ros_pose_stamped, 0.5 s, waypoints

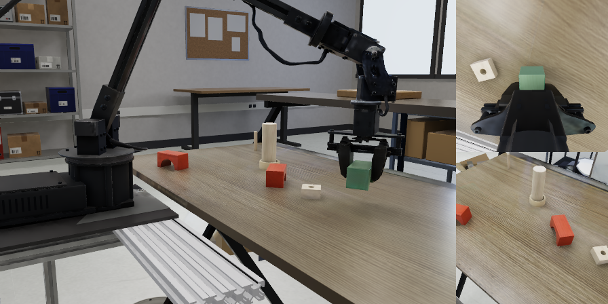R 310 -209 52, -1 0 -100, 53 -85 0, 29. Camera -142 -599 186, 50 84 -19, 86 -51 0
pose: {position: {x: 0.3098, y: -0.2091, z: 0.0520}, orientation: {x: 0.962, y: 0.274, z: -0.006, w: 0.001}}
gripper: {position: 0.0293}

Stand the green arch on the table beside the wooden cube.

pose: {position: {x: 0.3115, y: -0.2202, z: 0.0335}, orientation: {x: 0.968, y: 0.253, z: -0.005, w: 0.001}}
gripper: {position: 0.0179}
